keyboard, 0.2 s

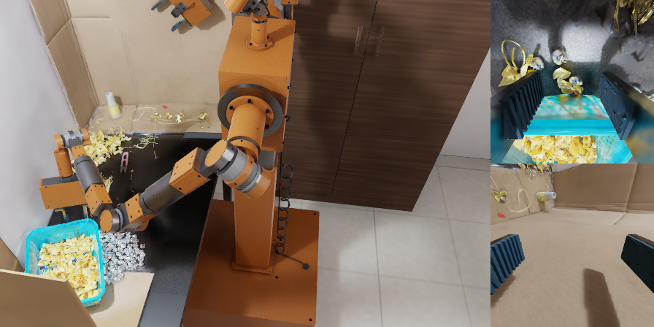R -282 770 1411, -77 63 13, -62 -78 7, 88. L -547 1155 817, -3 97 -26, 95 10 28, 49. Camera 1196, 0 74 68, 100 0 0

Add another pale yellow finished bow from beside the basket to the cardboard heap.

L> a2 f2 s3 l1
